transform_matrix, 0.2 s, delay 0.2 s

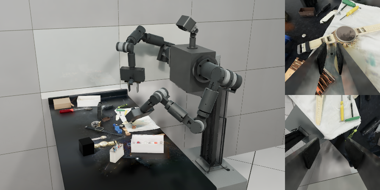R 357 -132 153, -9 -14 -99, 82 -58 0, 50. L 438 62 22, 24 -68 -69, -94 -34 1, 17. Camera 946 1680 811, -32 -88 -34, -94 34 0
right matrix: 0.570 0.816 -0.094 0.357 0.805 -0.577 -0.137 -0.132 -0.166 0.002 -0.986 0.153; gripper: 0.050
left matrix: 0.239 -0.940 0.243 0.438 -0.647 -0.341 -0.682 0.062 0.724 0.006 -0.689 0.022; gripper: 0.017

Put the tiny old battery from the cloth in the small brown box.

right matrix: 0.572 0.815 -0.095 0.356 0.803 -0.580 -0.137 -0.133 -0.167 0.002 -0.986 0.151
left matrix: 0.240 -0.940 0.243 0.438 -0.648 -0.341 -0.681 0.062 0.723 0.006 -0.691 0.019; gripper: 0.016
